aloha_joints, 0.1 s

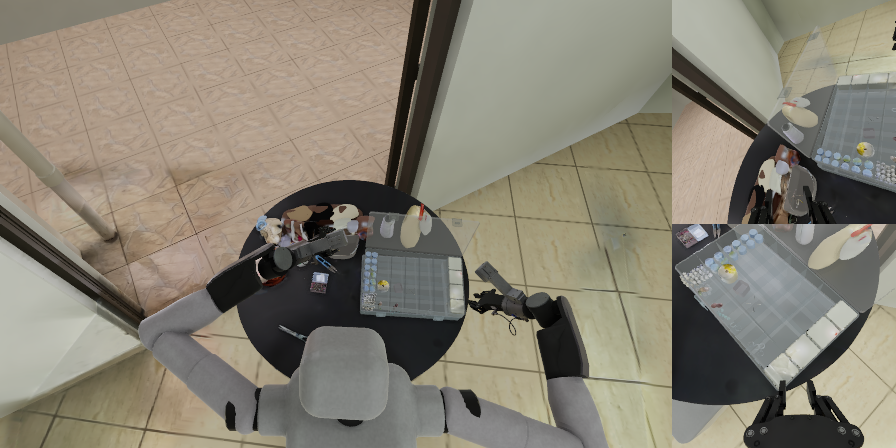R joints 116 110 -117 -109 36 40 57, 352 -405 159, 42 36 -84, 66 -75 0, 25. L joints -80 56 72 -119 -51 48 -13, 487 40 312, 61 -56 -56, -79 -36 -51, 39. Camera -106 22 1327, 53 1 -85, 1 -100 -1
[-1.389, 0.971, 1.250, -2.083, -0.886, 0.829, -0.235, 0.56, 2.033, 1.926, -2.044, -1.897, 0.637, 0.691, 0.993, 0.36]

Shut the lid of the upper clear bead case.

[-1.398, 0.901, 1.270, -2.088, -0.860, 0.841, -0.213, 0.55, 1.969, 1.971, -1.992, -1.831, 0.646, 0.586, 1.027, 0.37]
